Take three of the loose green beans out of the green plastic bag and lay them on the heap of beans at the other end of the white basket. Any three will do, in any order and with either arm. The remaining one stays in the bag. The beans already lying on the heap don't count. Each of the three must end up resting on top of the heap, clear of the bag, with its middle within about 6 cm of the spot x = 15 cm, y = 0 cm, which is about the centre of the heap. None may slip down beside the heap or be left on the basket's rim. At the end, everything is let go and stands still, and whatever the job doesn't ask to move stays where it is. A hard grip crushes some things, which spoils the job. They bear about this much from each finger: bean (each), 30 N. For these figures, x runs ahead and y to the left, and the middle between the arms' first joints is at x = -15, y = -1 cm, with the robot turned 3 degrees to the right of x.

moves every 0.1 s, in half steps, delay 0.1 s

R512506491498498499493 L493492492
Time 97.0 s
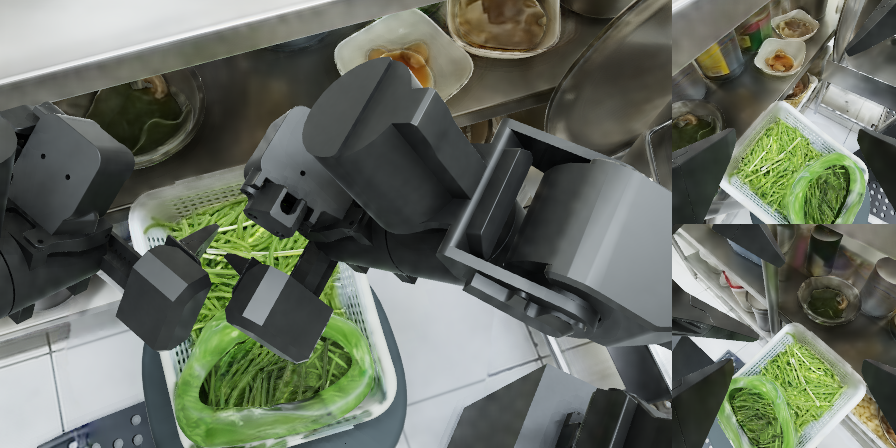C569 R486610298433566534545500589087 L469613300547566559577502436085

R525514484499496497494 L486484483
R523554476496482491482 L477470471
R516592472494470485485 L472460464
R500612470491460479477 L468454459
R489612475493454476494 L464456457
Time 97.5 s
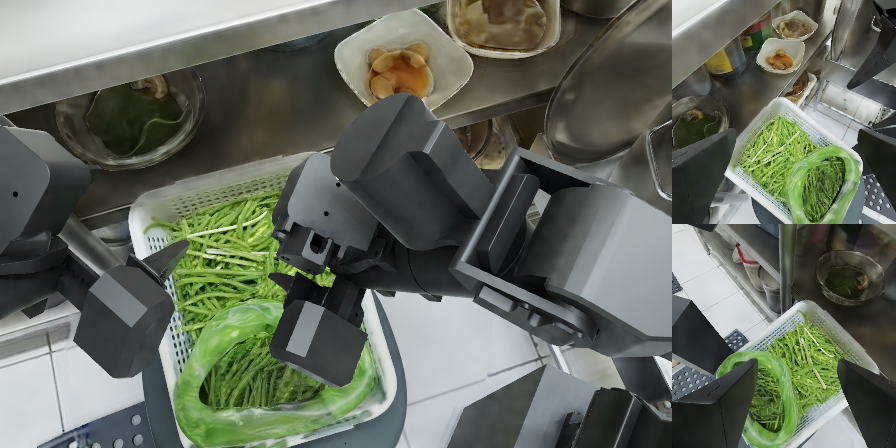C569 R490623293434572522532500595055 L465607294547566558577502436085

R479610479496452475480 L469462462
R474610481497450473500 L475466468
R469606482499450472483 L485476478
R465604485500448470500 L488484484
R461602488505448471487 L495494493
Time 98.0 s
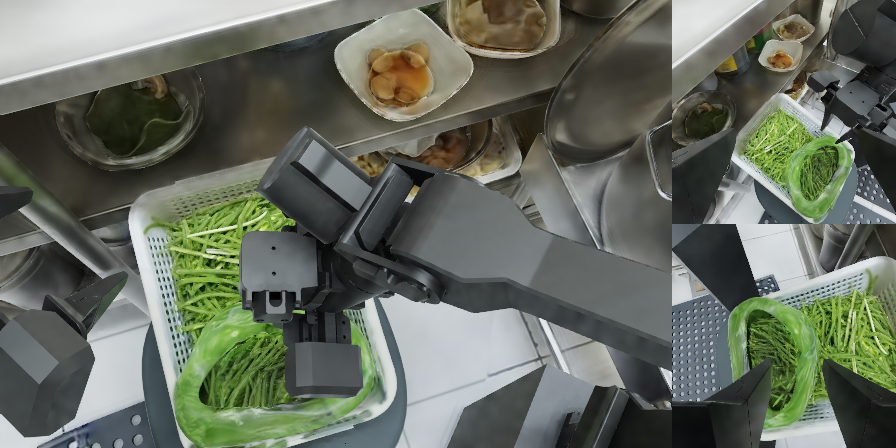C569 R484650288450586494490502599027 L458598286547566558577502436085

R458600488507448472500 L497498496
R456600489510450474491
R456598492511450476500
R462586495510462483495
R465574497508472486500
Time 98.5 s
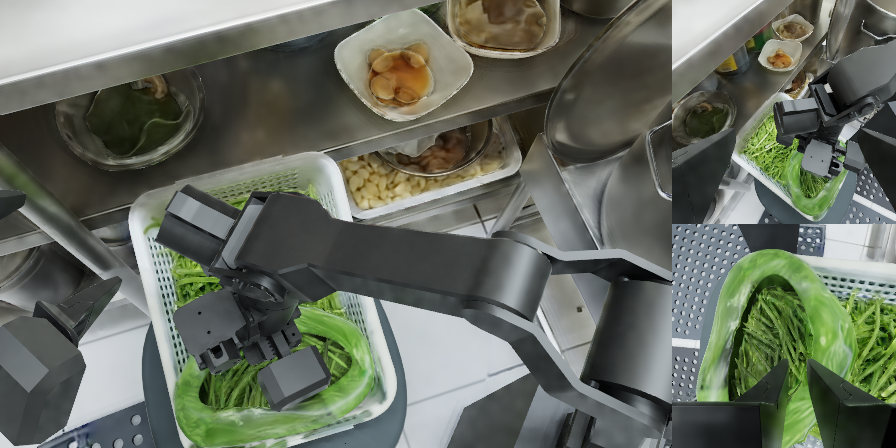C569 R474676285477596483448503586014 L458598285547566558577502436085

R477552496505484491500
R483536497502494497500
R493516501
R496504503
hold
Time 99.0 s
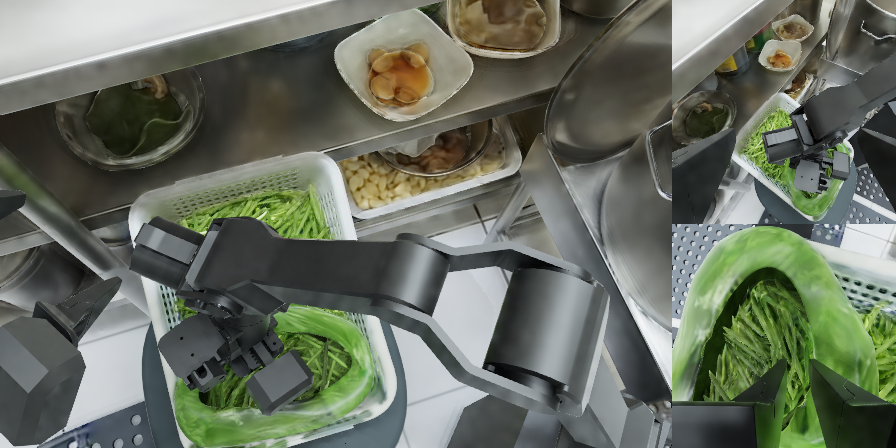C569 R469686285485597483440504580014 L458598285548566558577502436085

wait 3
R500514500
R500530500
R502542501
R502546501
R500538500
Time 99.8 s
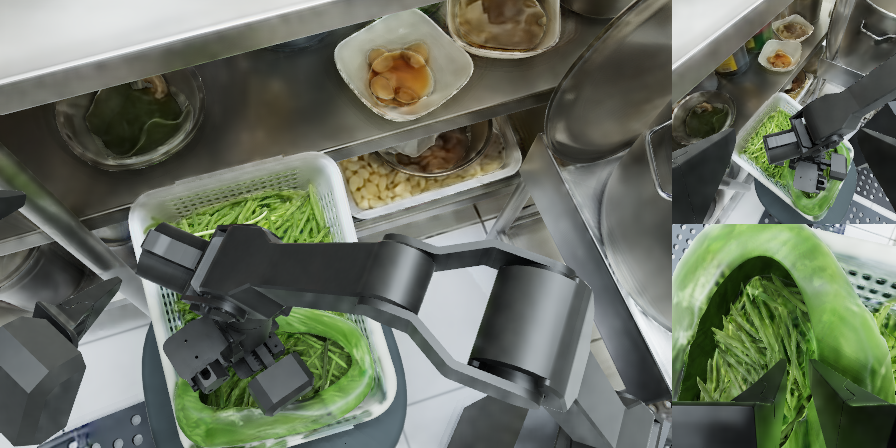C569 R469692285484597483440504580014 L458598285548566558577502436085

R501532498
R500522500
R501518498
R501512498
R501510498
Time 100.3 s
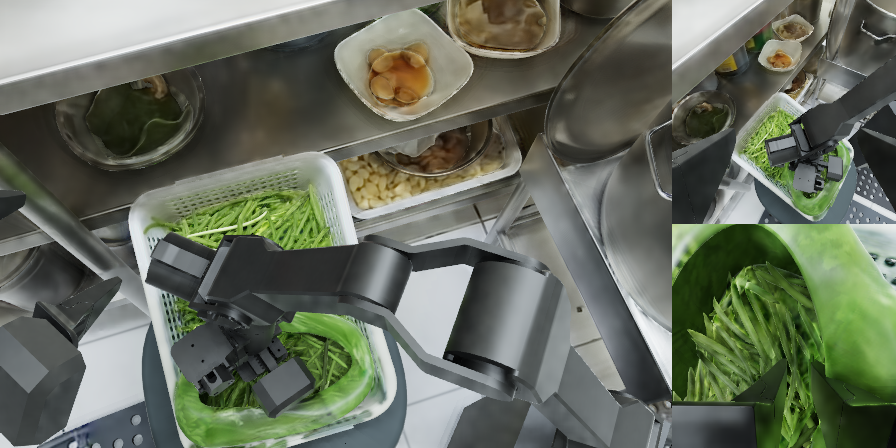C569 R469698285484597483440504580014 L458598285548566558577502436085

R502506501500502500491
R503504499500502500491
R501504498
hold
hold
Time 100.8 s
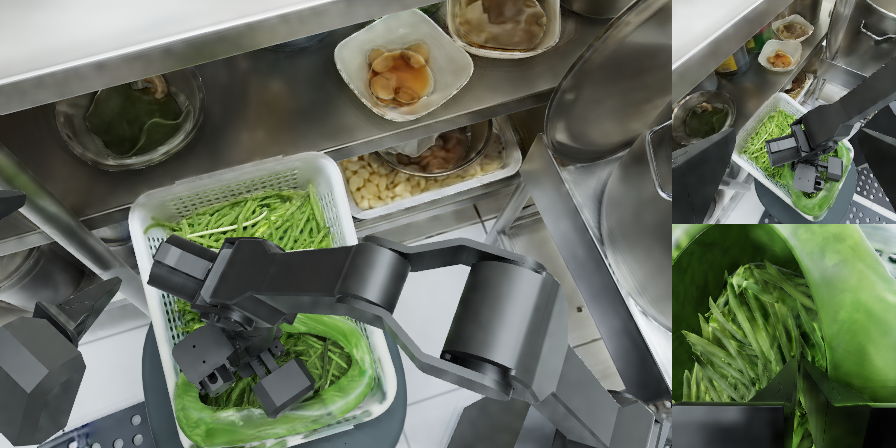C569 R469699285484597483441504581002 L458598285548566558577502436085

hold
R503498499
R500494500
R500482500
R500470500
R497460501
R499460502
R500476500
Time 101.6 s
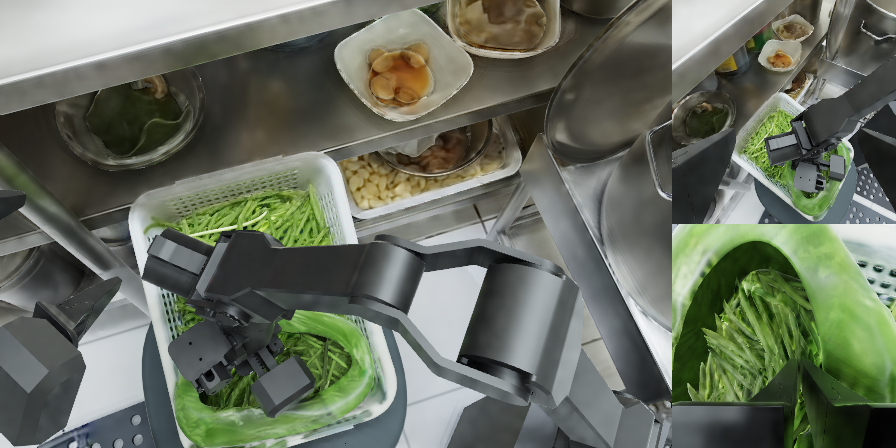C569 R470694285484597483441504580002 L458598285548566558577502436085

R499492502
hold
hold
R499482502
R503464504
R505440532500514500500
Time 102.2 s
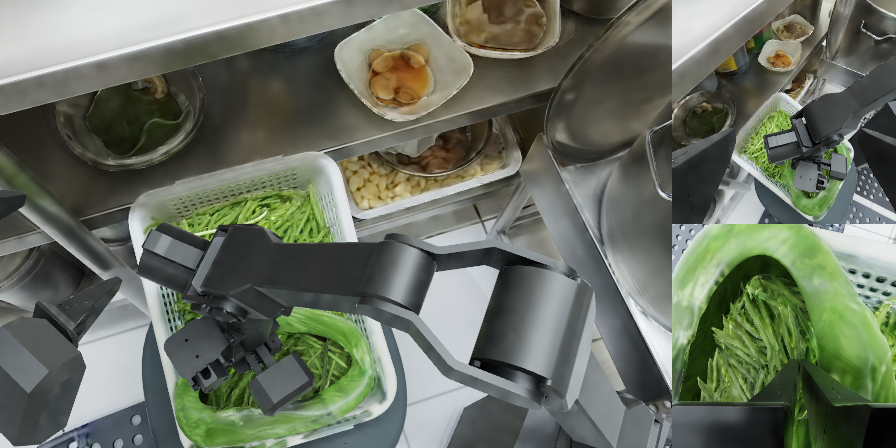C569 R470690285484597483441504581002 L458598285548566558577502436085

R507428557500526500500
R501442588502538501500
R499464600500546500500
R494492605500548500500
R491508603500548500500
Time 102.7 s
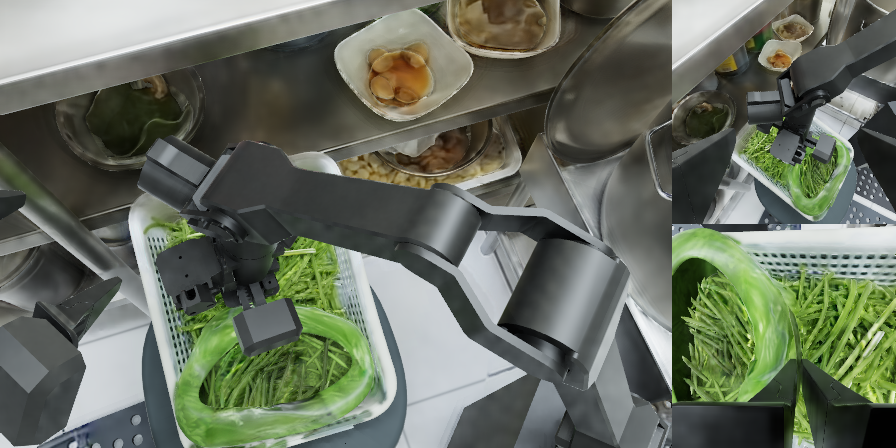C569 R470677303480597489465504594002 L458598285548566558577502436085

R489524581500538500500
R489532565500530500500
R493530537500516500500
R496526520500508500500
R498512508
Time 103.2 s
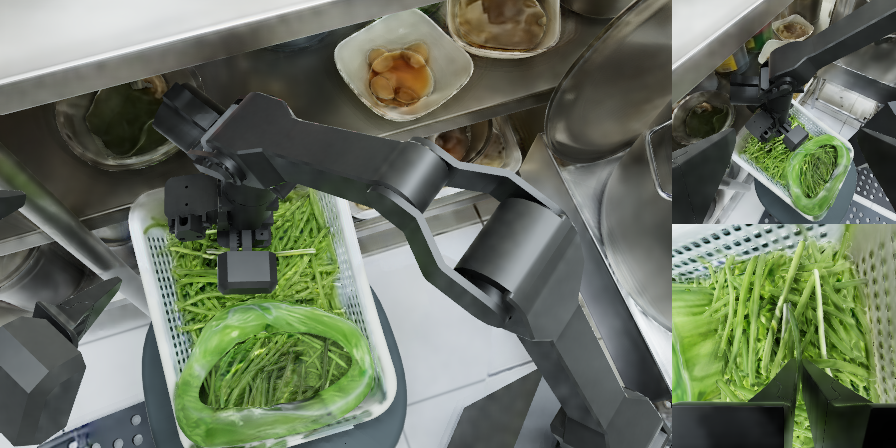C569 R469684319479598495491504600002 L458598285548566558577502436085

R500506504
hold
hold
hold
R500498500500500500513
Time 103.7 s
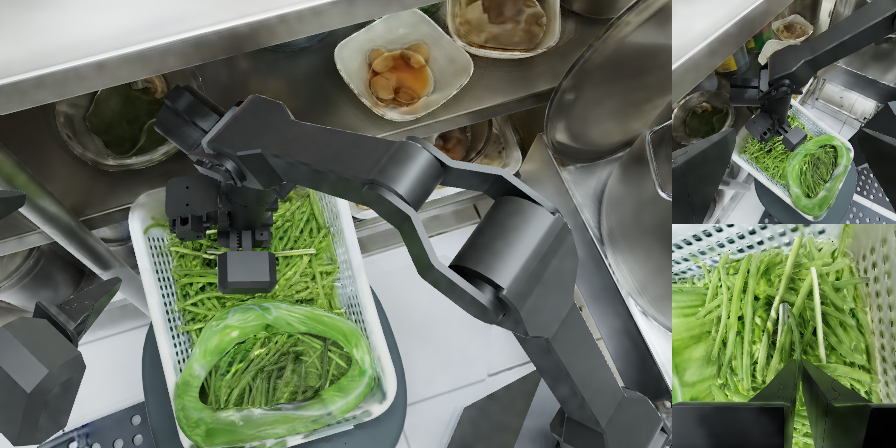C569 R469685320479598495491504600002 L458598285548566558577502436085

R500498500500500500513
R501482489500494500507
R504466480500488500500
R512464445500464500500
R520470415500442500500
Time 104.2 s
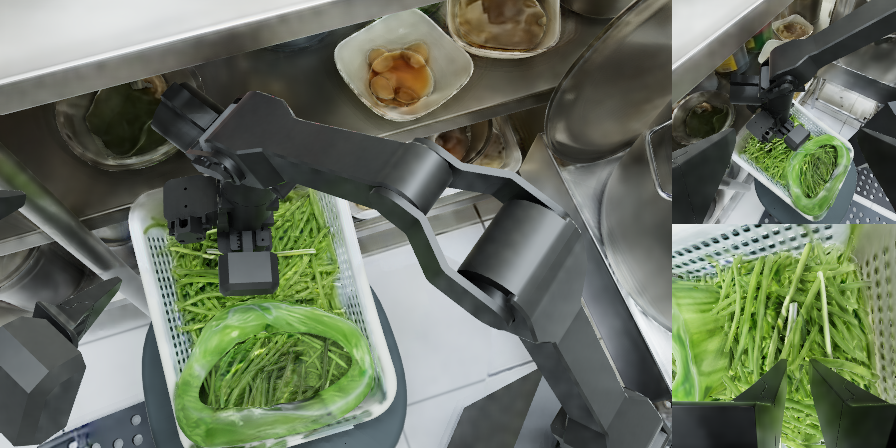C569 R469681317479598493485504599014 L458598285548566558577502436085

R525488397500430500500
R523498394500428500500
R522514395500430500500
R517522395500430500500
R512534413500442500500
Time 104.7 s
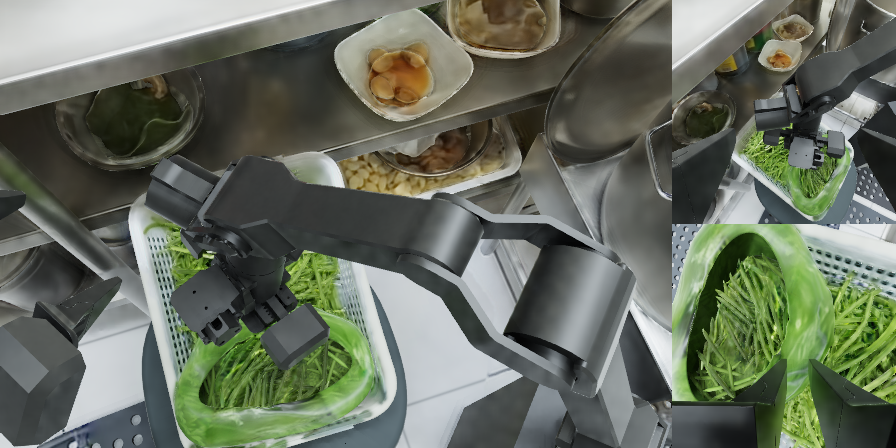C569 R474680292486597481433505574014 L458598285548566558577502436085

R508544431500456500500
R504540461500476500500
R500536479500488500500
R498518495
R501506498
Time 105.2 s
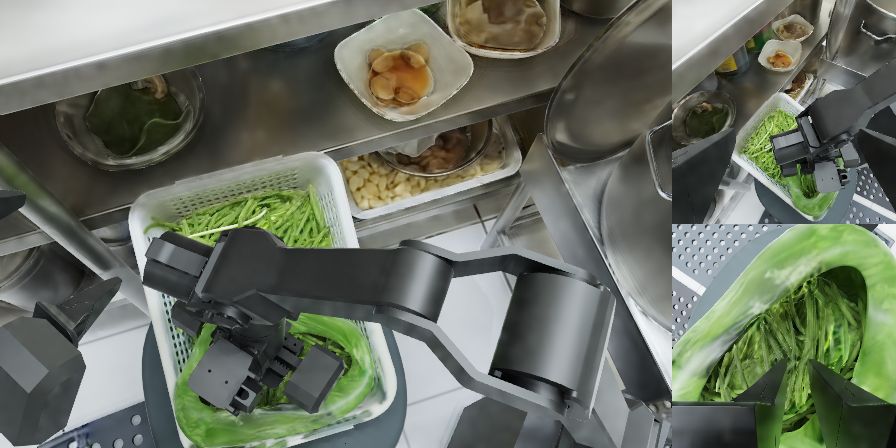C569 R474688280491597478415504553014 L458598285548566558577502436085

hold
hold
R500514500
R500528500
R502532501
R503530499
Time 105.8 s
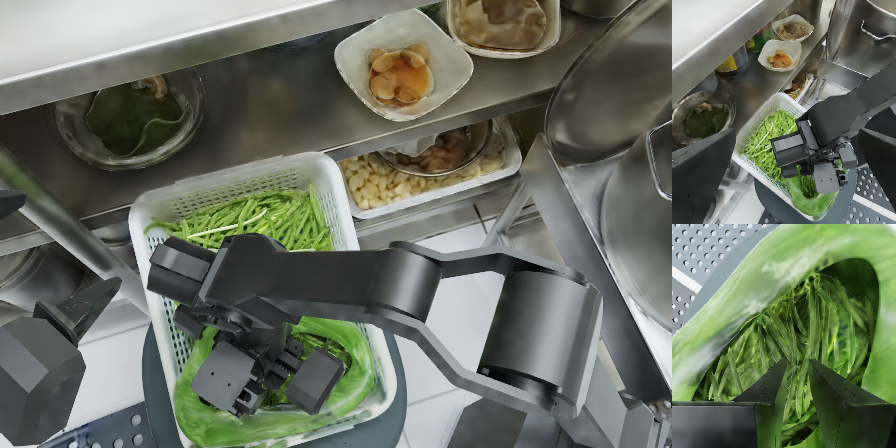C569 R475692280491597478415504553014 L458598285548566558577502436085

R500524500
R501518498
R501512498
R503510499
R503506499498500499491
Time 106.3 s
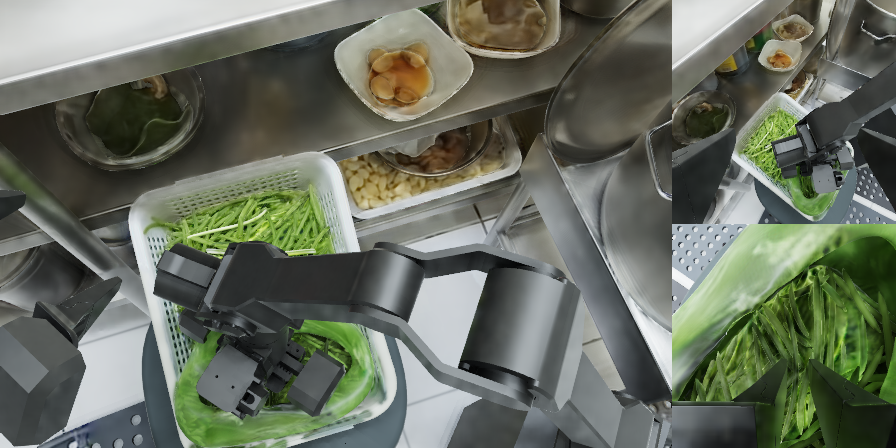C569 R475696280491597478415504553014 L458598285548566558577502436085

R502502501498500499491
hold
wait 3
R500498500
R500494500
R500482500
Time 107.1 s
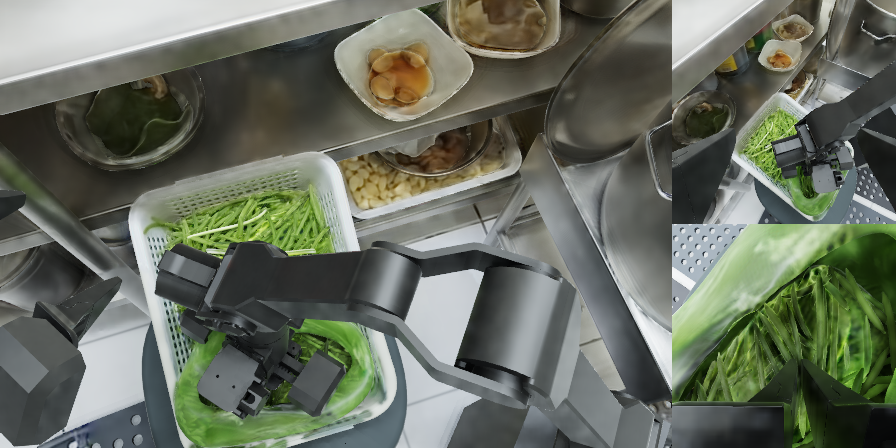C569 R475697279491597477415505553002 L458598285548566558577502436085

R500470500
R498462499
R498460499
R500476500
R499490502
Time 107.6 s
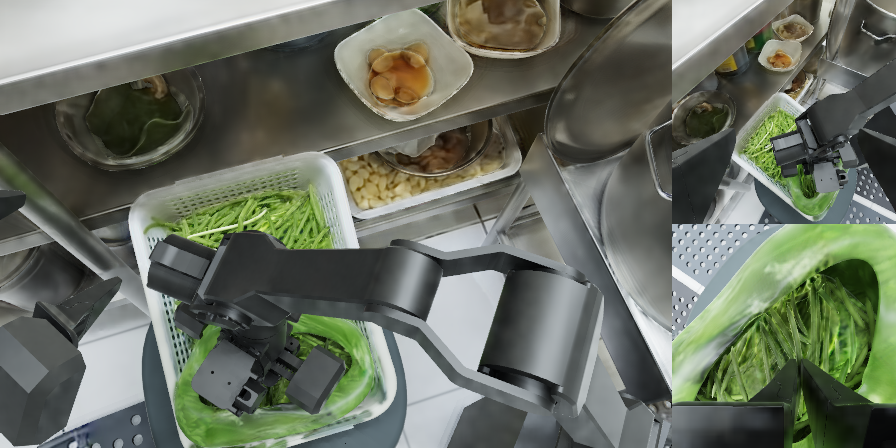C569 R475690279492597477415505553002 L458598285548566558577502436085

hold
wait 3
R503482504500504500500
R502462508500506500500
R501446539500528500500
R498440565500550500500
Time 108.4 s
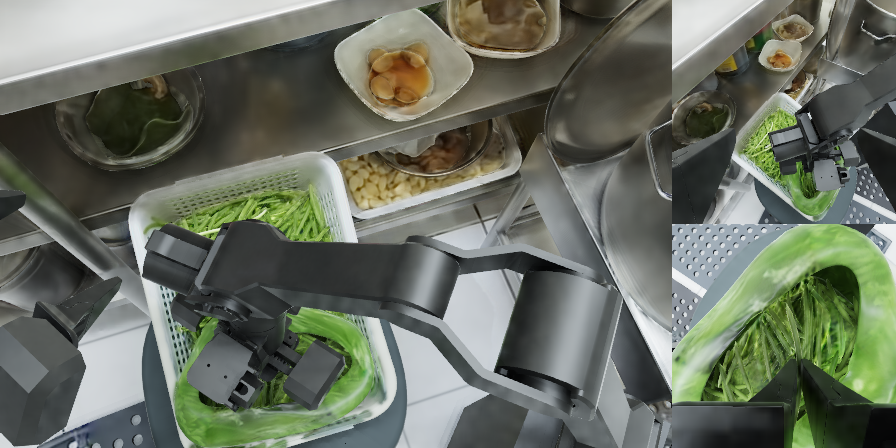C569 R475684281491597478417505556002 L458598285548566558577502436085

R493458587502568501500
R488478596502574501500
R484498594500574500500
R481510592500574500500
R482524577500562500500
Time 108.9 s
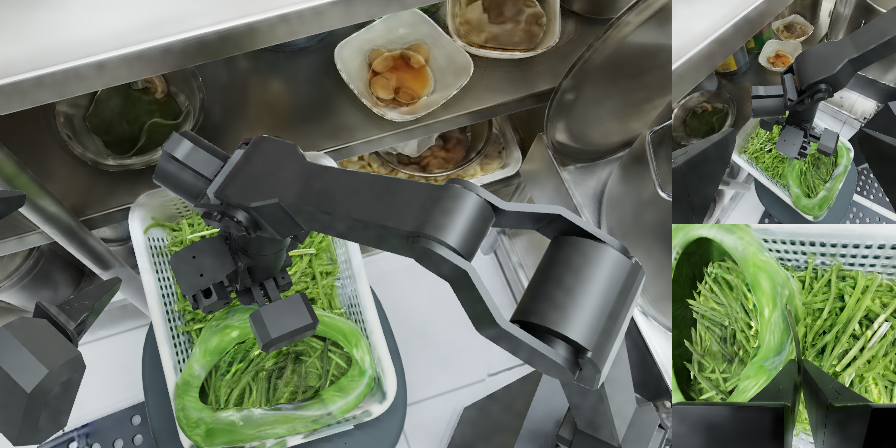C569 R473678303481597488462504592002 L458598285548566558577502436085

R483532564500550500500
R489532540500528500500
R494528524500514500500
R497516510
R499506502
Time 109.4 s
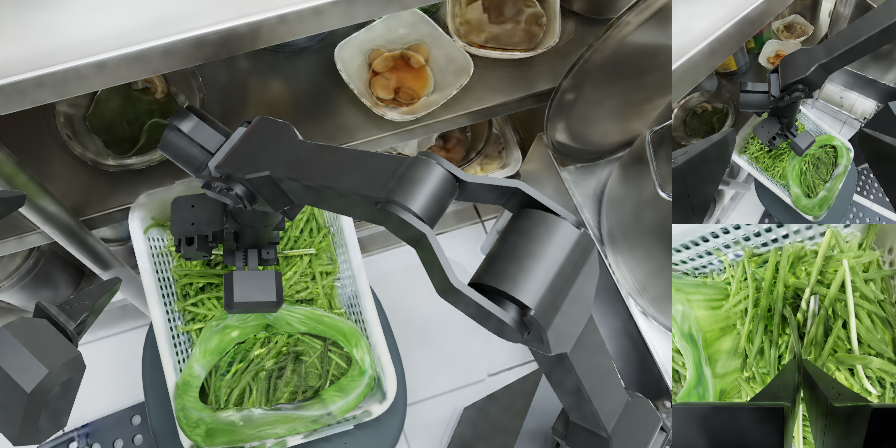C569 R471685314479598495491503600002 L458598285547566558577502436085

hold
hold
R500498500500500500513
R500498500500500500513
R506482494499492502507
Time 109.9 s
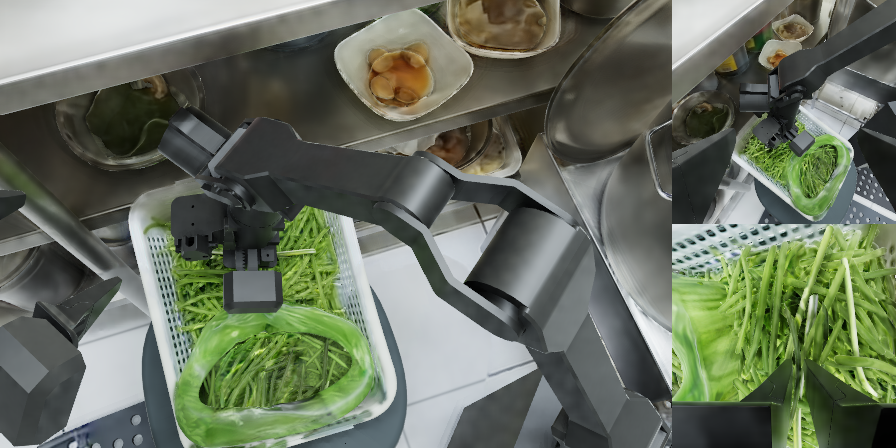C569 R471686314479598495492503600012 L458598285547566558577502436085

R511470488499486502500
R528468465500458500500
R544472449500436500500
R555484439500420500500
R556492437500416500500
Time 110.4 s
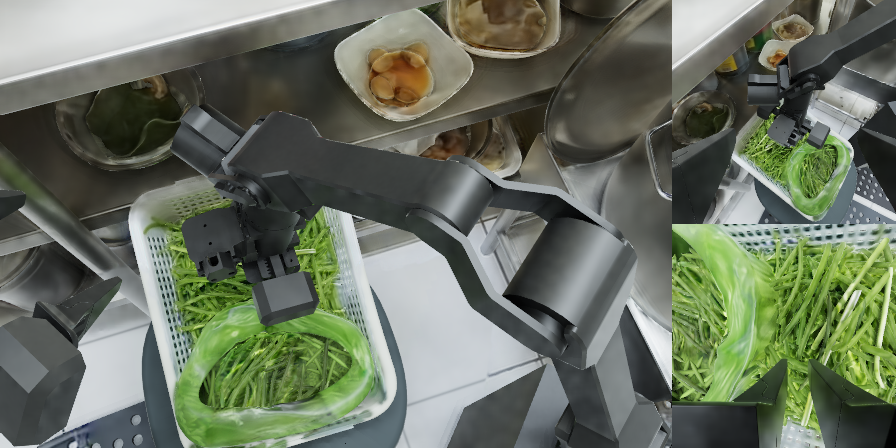C569 R476679307481597487460504592013 L458598285547566558577502436085

R555502434500412500500
R555506434500412500500
R550514434500416500500
R549522436500418500500
R539530446500432500500
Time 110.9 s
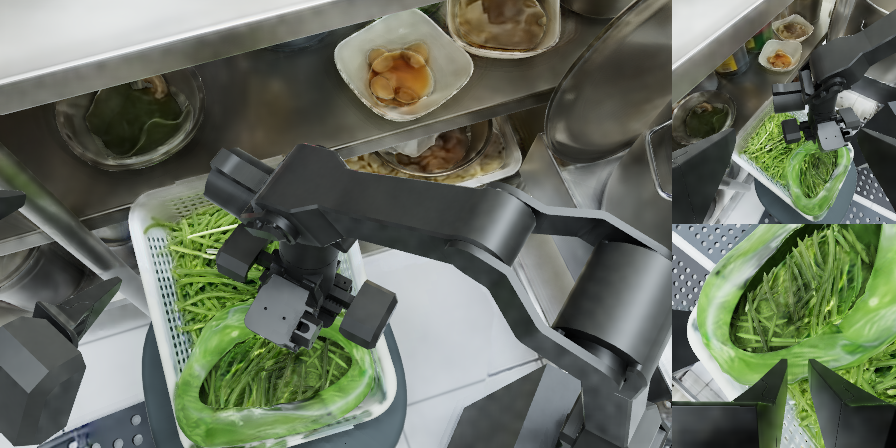C569 R489680291494597476409504541013 L458598285547566558577502436085

R532536456500444500500
R516534472500468500500
R506528485500484500500
R500516496
R501508498
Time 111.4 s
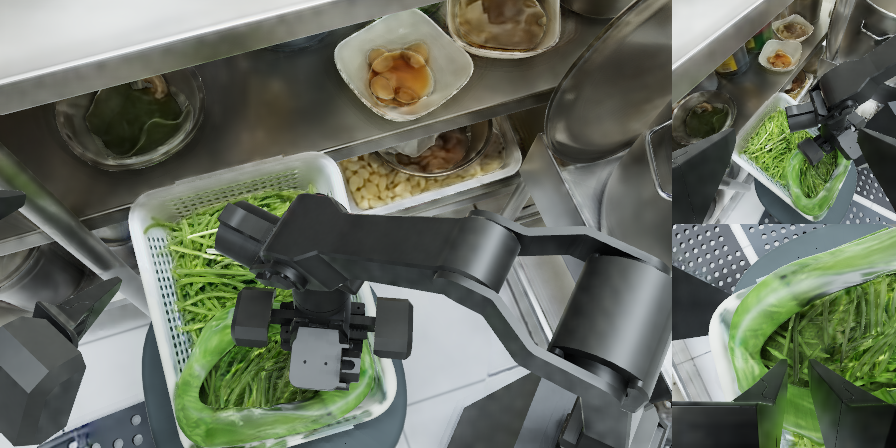C569 R494686283502597474400504509013 L458598285547566558577502436085

hold
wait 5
R498516499
R497534501
R499538502
R500530500
